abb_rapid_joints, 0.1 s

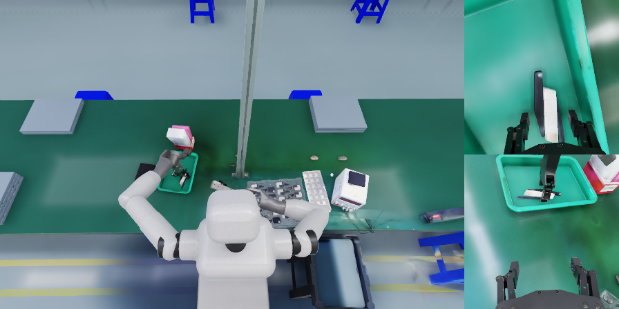R joints 37 33 -78 -113 34 40 -11, 351 98 128, 45 66 -60, 89 -38 26, 71. L joints -68 44 93 -67 -92 62 8, 480 300 24, 8 -4 -100, -36 -93 0, 54. Camera -151 25 1402, 49 -2 -87, -2 -100 1
T_ROB_R: MoveAbsJ [36.7,32.7,-78.2,-112.8,34.2,39.5,-11.3], vmax, fine, tool0;
T_ROB_R: g_MoveTo 70.7;
T_ROB_L: MoveAbsJ [-68.2,44.1,92.8,-67.1,-91.9,62.2,8.4], vmax, fine, tool0;
T_ROB_L: g_MoveTo 54.0;

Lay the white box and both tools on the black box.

T_ROB_R: g_MoveTo 72.1;
T_ROB_L: MoveAbsJ [-71.3,43.4,99.6,-66.4,-95.1,59.0,7.6], vmax, fine, tool0;
T_ROB_L: g_MoveTo 52.8;
